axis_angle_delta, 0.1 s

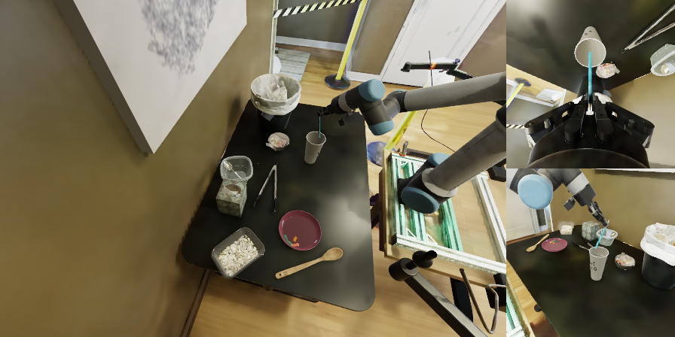R 489 -147 325, 49 -42 -77, 65 76 0, 7. Camera 515 747 985, 20 -59 -79, -95 -32 -1

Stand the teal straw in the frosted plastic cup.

position: 1.1 -0.6 -5.4; rotation: 0.02 1.00 0.07 0.1; gripper: 0.0
